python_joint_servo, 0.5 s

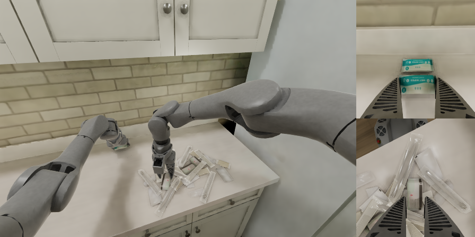R joints 42 7 -124 -55 6 22 60, 525 91 44, 7 -1 -100, 12 99 -1, 46. L joints 9 23 12 -58 -49 56 30, 764 400 33, 58 19 -79, 32 -95 0, 88. Base. Camera 53 22 651, 86 1 -51, 1 -100 -1
right.servo_j([0.737, 0.121, -2.160, -0.959, 0.109, 0.392, 1.049])
right.gripper.move(0.046)
left.servo_j([0.156, 0.400, 0.213, -1.008, -0.856, 0.977, 0.521])
left.gripper.move(0.088)
base.move(0.000, 0.000, 0.000)

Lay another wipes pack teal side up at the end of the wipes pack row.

right.servo_j([0.716, 0.131, -2.168, -0.939, 0.098, 0.395, 1.036])
left.servo_j([0.131, 0.394, 0.239, -0.943, -0.834, 0.938, 0.483])
left.gripper.move(0.082)
